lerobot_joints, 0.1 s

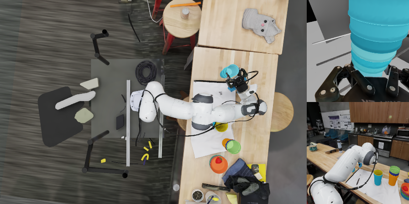R joints -14 52 13 -86 69 50 -131, 506 200 243, -56 72 42, -79 -62 1, 72. Camera 54 -4 2015, -2 0 -100, 100 0 -2
{"j1.pos": -14.5, "j2.pos": 52.3, "j3.pos": 13.3, "j4.pos": -85.6, "j5.pos": 69.1, "j6.pos": 50.0, "j7.pos": -131.2, "grip.pos": 81}

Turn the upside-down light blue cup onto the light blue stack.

{"j1.pos": -14.3, "j2.pos": 53.2, "j3.pos": 13.4, "j4.pos": -84.9, "j5.pos": 68.4, "j6.pos": 49.9, "j7.pos": -131.6, "grip.pos": 35}
